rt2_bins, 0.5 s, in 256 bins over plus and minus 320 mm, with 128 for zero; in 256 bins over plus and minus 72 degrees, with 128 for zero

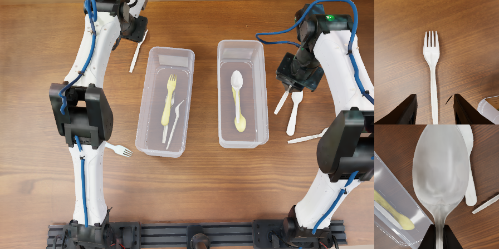R 369 -254 137, -6 0 -100, -53 -84 3, 7. L 564 169 116, 39 -9 -92, -30 -95 -3, 34. Camera 22 28 908, 31 -1 -95, -2 -100 0

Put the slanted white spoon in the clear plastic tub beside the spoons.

0 123 164 127 128 128 167 255 128 128 127 128 129 128 161
